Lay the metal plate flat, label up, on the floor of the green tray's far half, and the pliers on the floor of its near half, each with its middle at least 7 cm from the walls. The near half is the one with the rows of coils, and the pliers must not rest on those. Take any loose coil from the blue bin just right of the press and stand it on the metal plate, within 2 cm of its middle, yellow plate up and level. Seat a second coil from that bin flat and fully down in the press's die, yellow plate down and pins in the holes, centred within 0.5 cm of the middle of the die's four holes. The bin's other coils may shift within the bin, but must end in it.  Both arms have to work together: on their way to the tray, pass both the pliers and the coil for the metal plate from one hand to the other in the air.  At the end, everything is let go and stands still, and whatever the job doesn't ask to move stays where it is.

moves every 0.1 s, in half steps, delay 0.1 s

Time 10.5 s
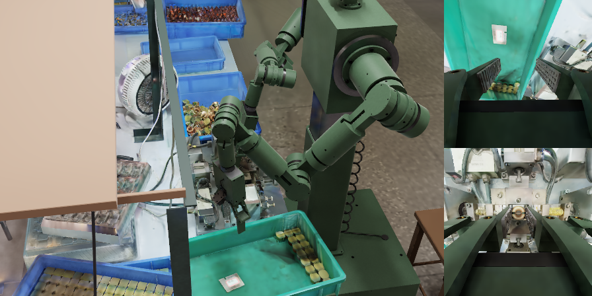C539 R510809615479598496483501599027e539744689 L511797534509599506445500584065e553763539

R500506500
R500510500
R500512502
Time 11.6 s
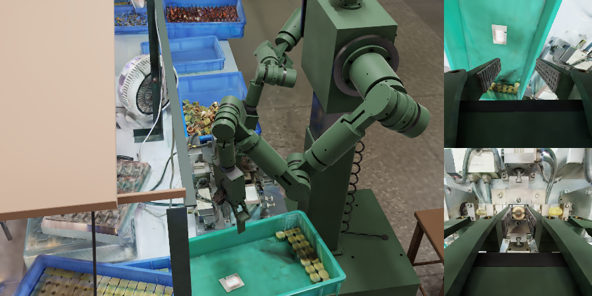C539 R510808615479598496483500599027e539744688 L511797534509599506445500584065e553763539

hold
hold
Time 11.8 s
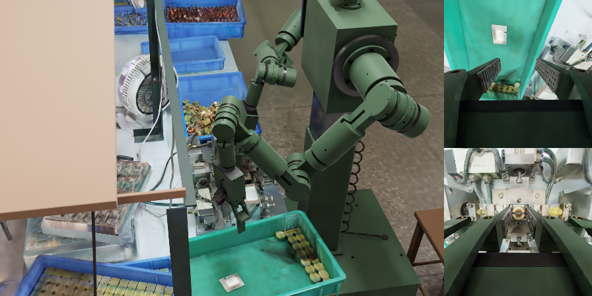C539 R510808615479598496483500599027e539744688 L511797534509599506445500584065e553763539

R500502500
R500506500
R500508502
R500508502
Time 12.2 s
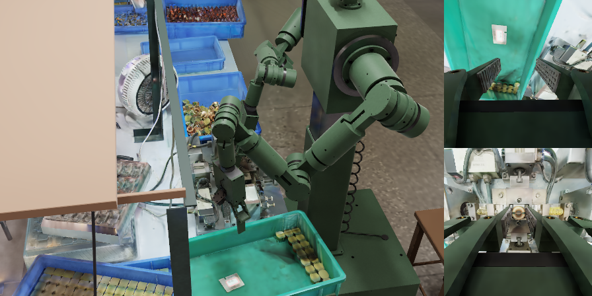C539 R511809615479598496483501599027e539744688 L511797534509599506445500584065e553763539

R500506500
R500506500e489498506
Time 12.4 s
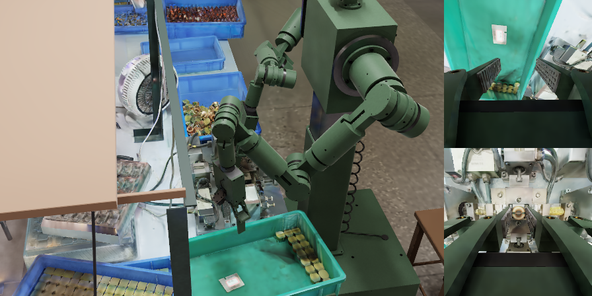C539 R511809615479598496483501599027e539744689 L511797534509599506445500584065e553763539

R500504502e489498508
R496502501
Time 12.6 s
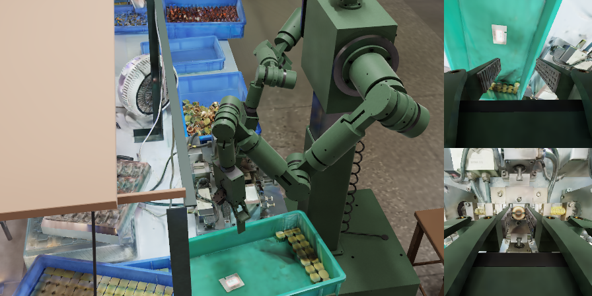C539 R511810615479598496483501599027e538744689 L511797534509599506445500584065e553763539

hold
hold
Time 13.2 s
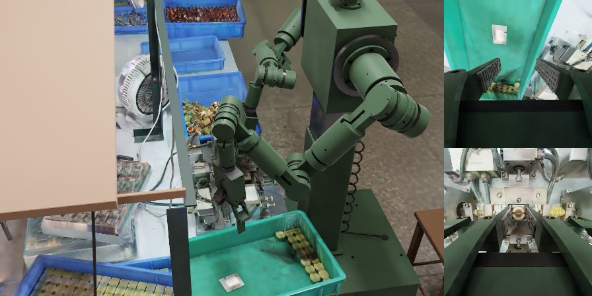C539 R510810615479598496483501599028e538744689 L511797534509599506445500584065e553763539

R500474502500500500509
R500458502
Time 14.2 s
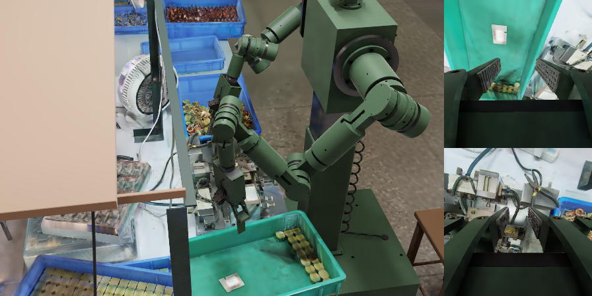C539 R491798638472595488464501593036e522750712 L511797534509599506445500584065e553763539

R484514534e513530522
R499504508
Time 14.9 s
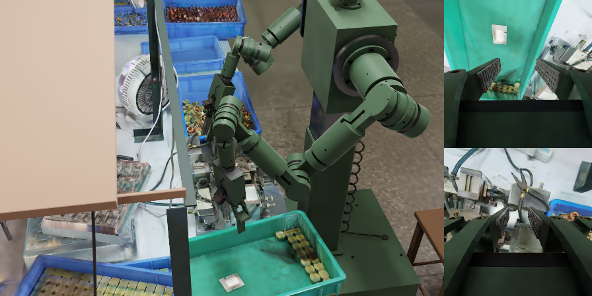C539 R486804643471595487463501593036e523756718 L511797534509599506445500584065e553763539

R490536500
R492526499
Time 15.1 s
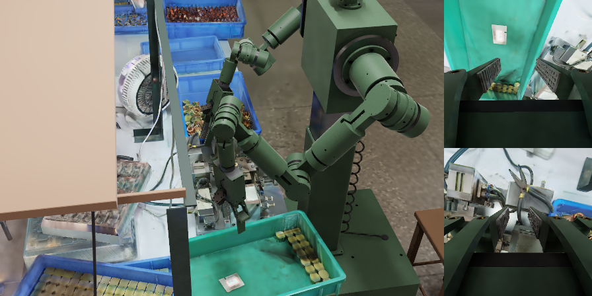C539 R485808643471595488463501593036e524757719 L511797534509599506445500584065e553763539

R494520499e512512498
R498510500500502500464e511510496
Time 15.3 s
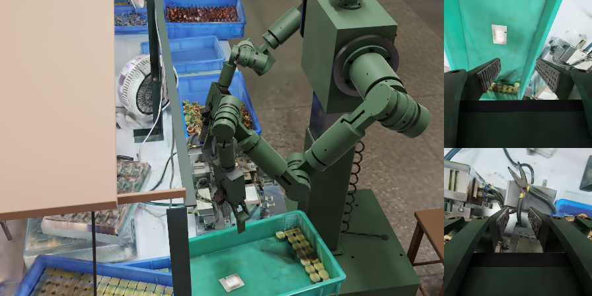C539 R484811643471595488463501593036e524758719 L511797534509599506445500584065e553763539

R502502500500502500464
R500500500500500500475
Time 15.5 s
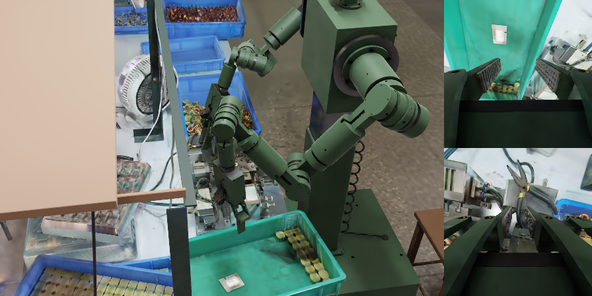C539 R484811643471595488464501593018e525759719 L511797534509599506445500584065e553763539

R500500500500500500491
R500500500500500500491
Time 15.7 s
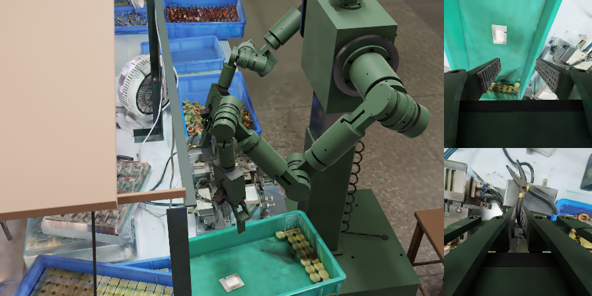C539 R484811643471595488464501593010e525759719 L511797534509599506445500584065e553763539

R500500500500500500491
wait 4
R500484500 L499498528503498496477
R500468500 L501498555503496492477
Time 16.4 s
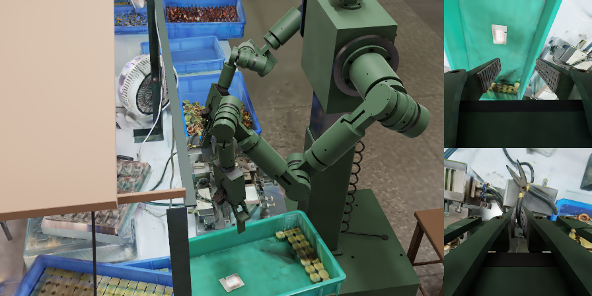C539 R484811643471595488464501593010e525758719 L511797535510599507445500584062e553763540

R501454496 L496494585506492491483
R503446494 L493492606510488489500
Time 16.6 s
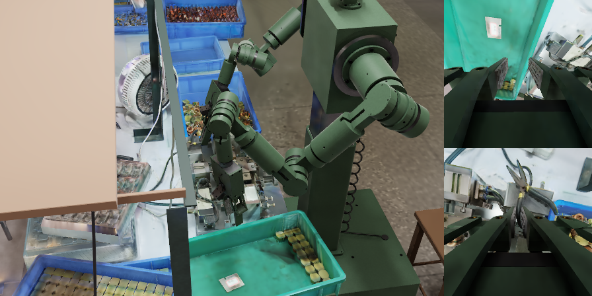C539 R484807643471595489464500593010e524757718 L511797542513599508443500582038e552762545

R514450478500494500492 L485490615512486488505
R522458463500490500492 L479488616512484488500
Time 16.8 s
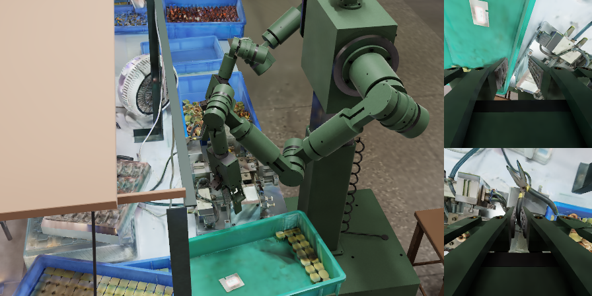C539 R485801642471595488463500593010e523754715 L510796554516598513439500579040e550760552

R533476447500486502492e521492455 L471484615512482488500
R541492436498484502492e530498452 L464480612512480488500
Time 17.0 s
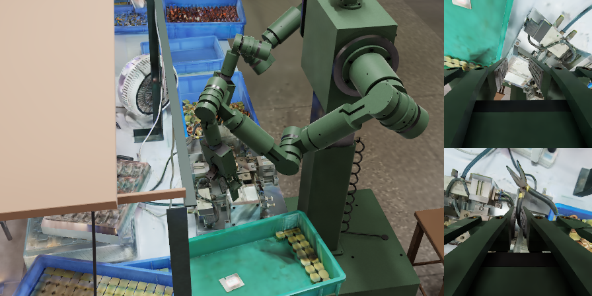C539 R487798638471595487459500591010e524752711 L507795566520596519433499575040e548755560

R548500431498484498492 L460478611512478488500
R545502432500482500492 L458478611514478486500
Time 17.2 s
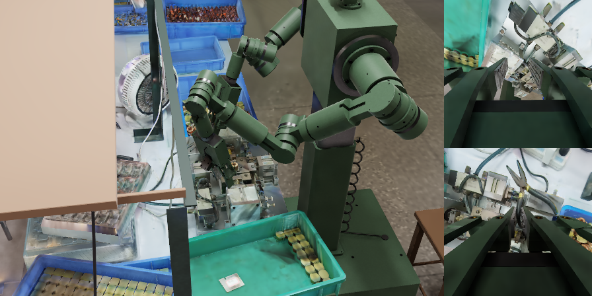C539 R492797630472595485454501589010e527752707 L503793578522594525427499569040e545750565

R542500438500484500492 L453482604512484490500e472442512
R537500445502486500492 L450484599507490493500e471438501
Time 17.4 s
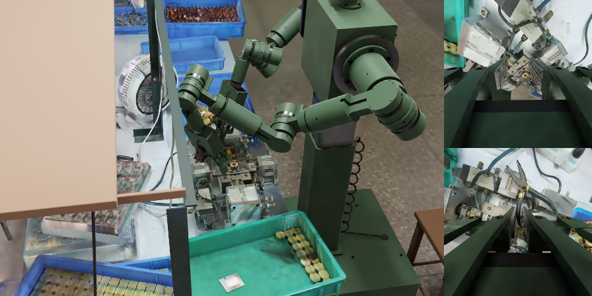C539 R497797623474595483448501586010e529750702 L498791591525592531422499563040e542743568

R529500456502488500492 L457490576503494496500
R524500467500490500492 L462492557
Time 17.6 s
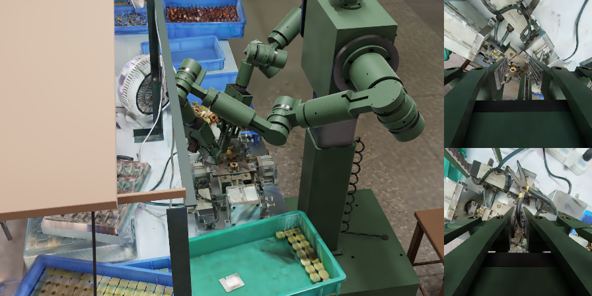C539 R500797618474595482444501583010e530748699 L493790600526590534420500560040e540737569

R513500484 L481496529
R503500496 L497496506
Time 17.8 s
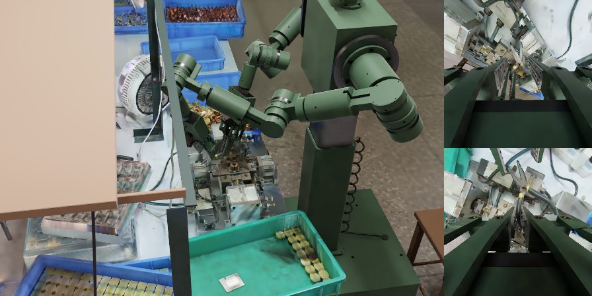C539 R502797615475595481442501581010e531747697 L489790606525590535420500560040e538732569

hold
hold
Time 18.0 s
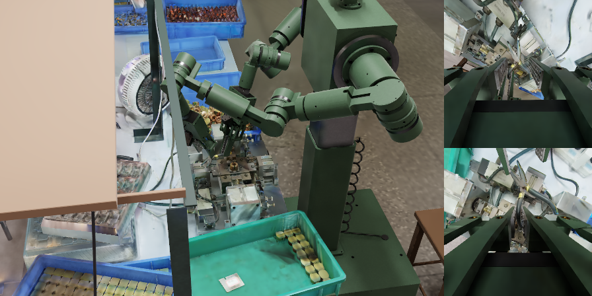C539 R503797615475595481442501581010e531747697 L489789606525590534420500560040e538732569

L503522505
L508544511
L510540514500498500500
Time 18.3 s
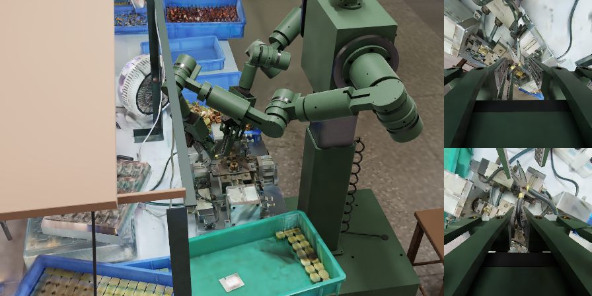C539 R503797615475595481442501581010e531747697 L490792607525590534420500559040e538733570

L510530512
L505516505500500500467e502516490
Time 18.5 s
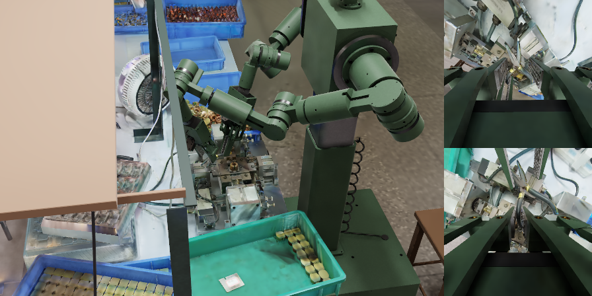C539 R503797615475595481442501581010e531747697 L491796608525590535419500559040e540736571

L502504502500500500467e498506486
L500502498500500500477
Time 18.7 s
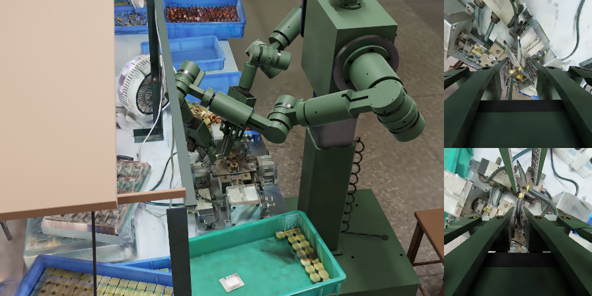C539 R502797615475595481442500581010e531747697 L491797608525590534419500559024e540738570

L500500502500500498491
L500500502500500500491
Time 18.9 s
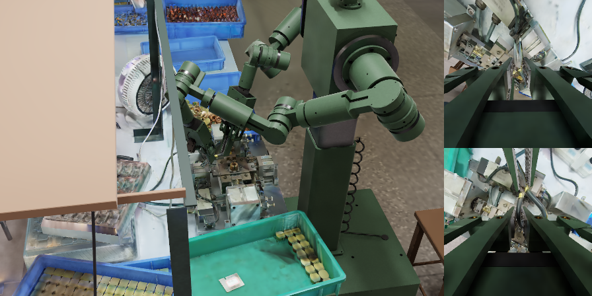C539 R502798615475595482442500581010e531747697 L491798608525590534419500559017e540738569

L500498500500498500491
hold
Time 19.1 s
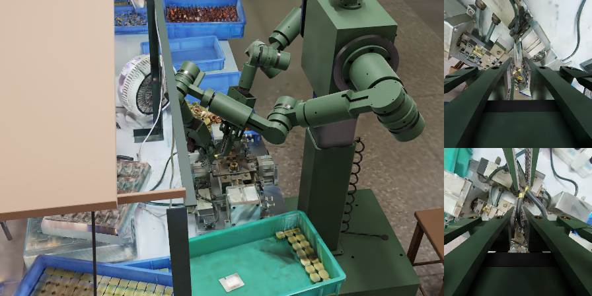C539 R502798615475595482442500581010e531747697 L491798608525591534419500559017e540738569

hold
hold
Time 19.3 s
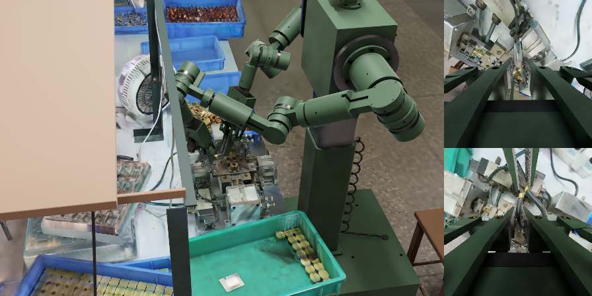C539 R502798615475595482442500581010e531747697 L491798608525590534419500559017e540738569

hold
R500500498500500500530
R500500498500500500530
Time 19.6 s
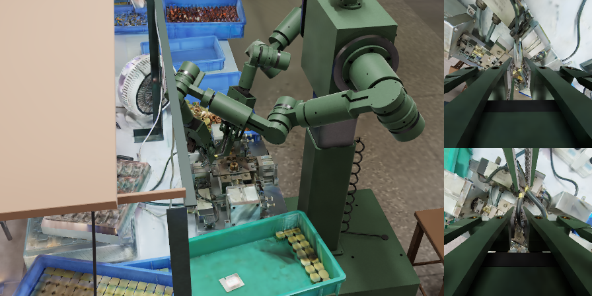C539 R502797615475595482442500581011e531747697 L491798608525590534419500559017e540738569

R500500500500500500526
R500500502500500500508
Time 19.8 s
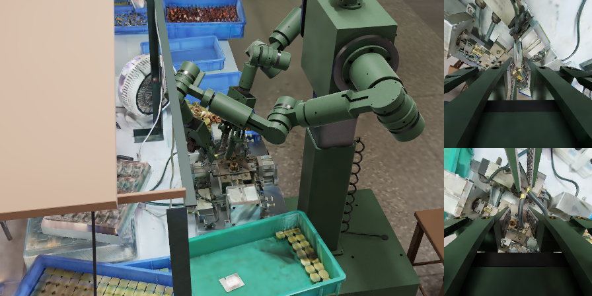C539 R503797615475595481441501581033e531747697 L491797608525590535419500559017e540738569

hold
hold
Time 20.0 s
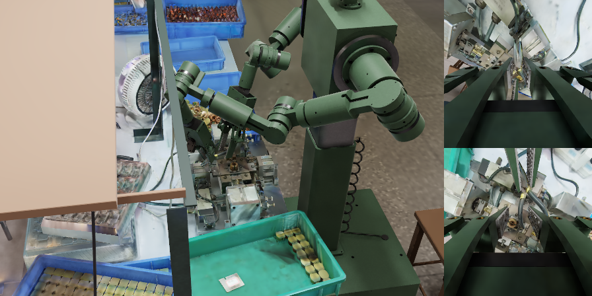C539 R503797615475595481441501581037e531747697 L491797608525590535419500558017e540738569

hold
R507474507
R514446516498502500500
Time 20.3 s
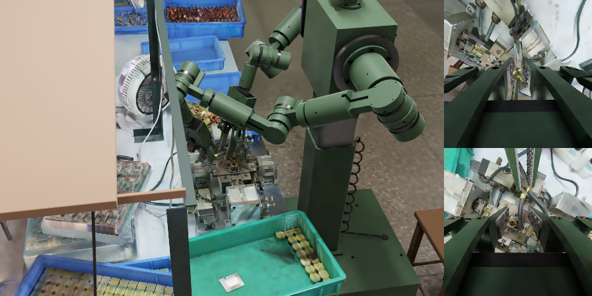C539 R503796615475595481441500581037e531747697 L491797608525590535419500558017e540738569

R505450547495508495500 L516502476500496500490
R495464578491512491500 L534502453500492500490
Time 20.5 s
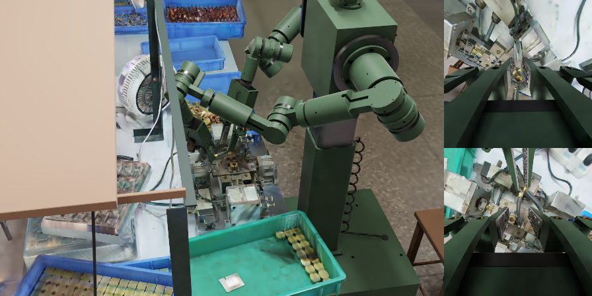C539 R504791618475595481443501582037e530747698 L492797607525590535419500558017e541739569

R484488599488518488500 L554506428500484500490e541586474
R478504610486520488500 L566506407500480500490e546590463
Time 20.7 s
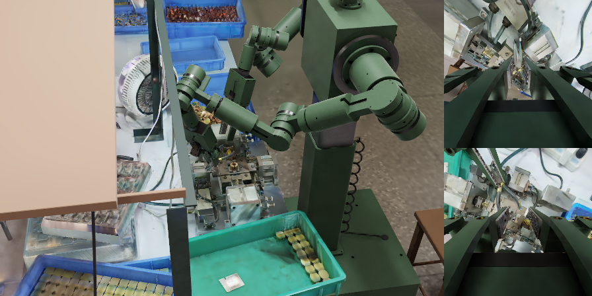C539 R503788628478595479447507585037e528750704 L496797601523590536416500555017e544746568

R475510618486520488500 L562508394500482500490
R475512618486522488500 L552506389500484500490
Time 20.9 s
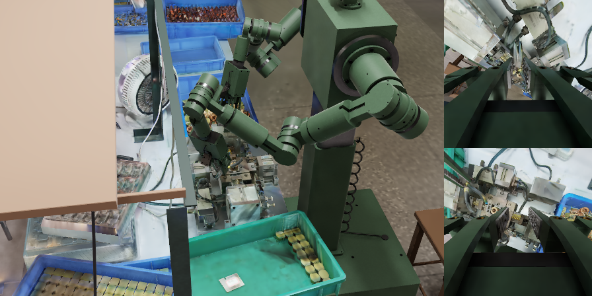C539 R501788640481595475454513588037e527757713 L503797590521590537413500549017e548755564

R475512618486522486500 L537506382500488500490
R475510618486520486500 L526506379500490500490
